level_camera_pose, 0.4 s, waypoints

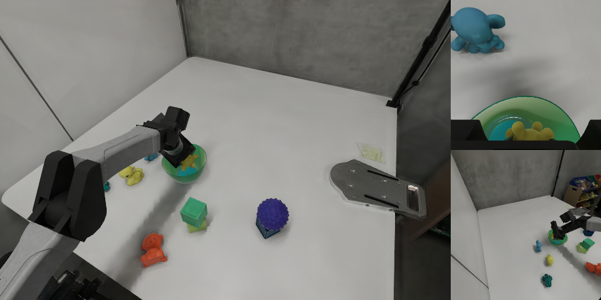R -159 606 542, -12 81 58, 71 -34 61, 39. Camera 668, -2 72 69, 100 3 0
R460651386488581558571466561039

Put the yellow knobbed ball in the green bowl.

R460651386488581558570465563032
